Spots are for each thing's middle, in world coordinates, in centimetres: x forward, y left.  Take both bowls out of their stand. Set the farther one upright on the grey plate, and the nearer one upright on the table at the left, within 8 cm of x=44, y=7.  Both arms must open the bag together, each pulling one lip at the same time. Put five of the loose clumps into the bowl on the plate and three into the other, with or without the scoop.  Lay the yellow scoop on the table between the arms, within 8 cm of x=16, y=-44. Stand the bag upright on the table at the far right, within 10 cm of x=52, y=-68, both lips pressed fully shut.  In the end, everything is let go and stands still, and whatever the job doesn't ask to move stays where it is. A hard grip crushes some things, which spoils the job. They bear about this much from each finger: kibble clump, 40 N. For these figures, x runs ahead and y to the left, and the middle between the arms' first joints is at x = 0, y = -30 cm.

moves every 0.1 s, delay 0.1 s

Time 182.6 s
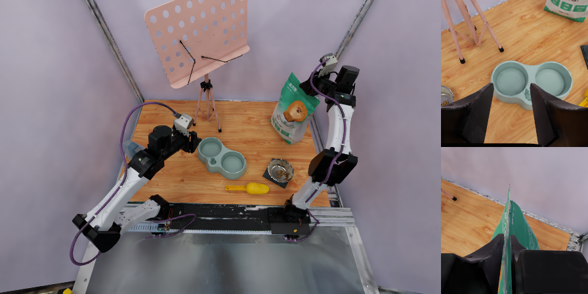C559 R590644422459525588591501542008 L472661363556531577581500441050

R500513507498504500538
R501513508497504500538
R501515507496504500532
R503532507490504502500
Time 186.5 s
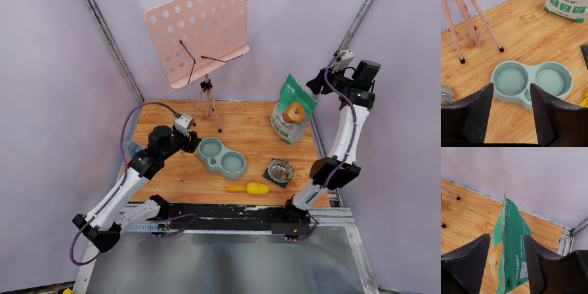C559 R595631412461525589592500540045 L472661363556531577581500441050

hold
hold
hold
R500498499
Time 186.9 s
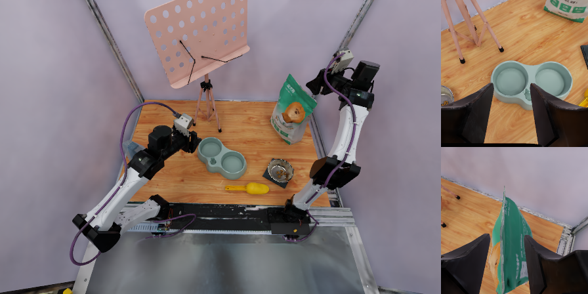C559 R595632412461526588592501540045 L472661363556531577581500441050

R500498499
hold
R499498499
R499498499
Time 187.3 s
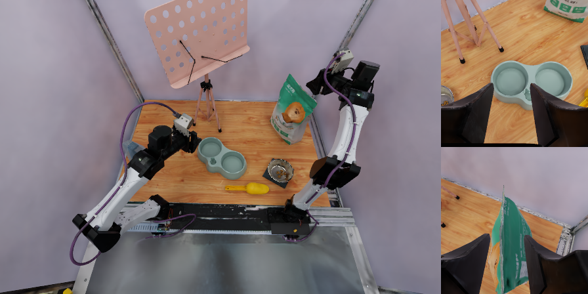C559 R595633412462526589592501539045 L472661363556531577581500441050

R499498499
R499498499
R499498499
R499498499
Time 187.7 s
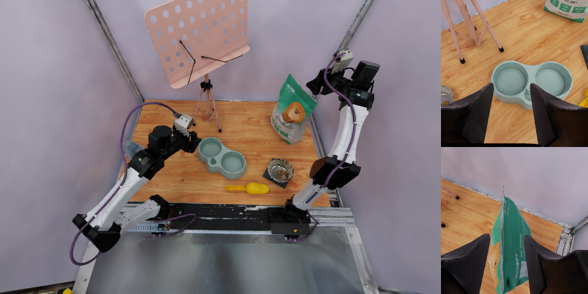C559 R595633412462526589592501539045 L472661363556531577581500441050

R499498499
R499498499
R499498499
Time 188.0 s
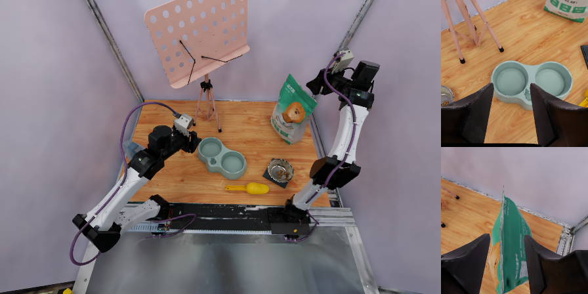C559 R595633412462526589592501539045 L472661363556531577581500441050

done
